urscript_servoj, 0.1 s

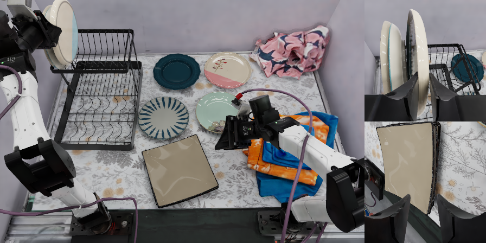R joints 22 76 44 -22 -35 24, 228 -93 123, 23 71 -67, 27 -71 -65, 39. L joints 23 95 104 -21 33 -1, 475 407 409, 97 -18 -17, -16 -98 13, 13. Camera -185 18 964, 52 2 -86, 0 -100 -2
servoj([0.3825, 1.3257, 0.7688, -0.3829, -0.6143, 0.4197]) # right
rq_move(149) # right
servoj([0.3960, 1.6579, 1.8091, -0.3687, 0.5842, -0.0141]) # left
rq_move(219) # left

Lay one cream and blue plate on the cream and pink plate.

servoj([0.3829, 1.3358, 0.7534, -0.3870, -0.5920, 0.4171]) # right
rq_move(148) # right
servoj([0.3943, 1.6349, 1.8045, -0.2336, 0.5928, -0.0193]) # left
rq_move(255) # left
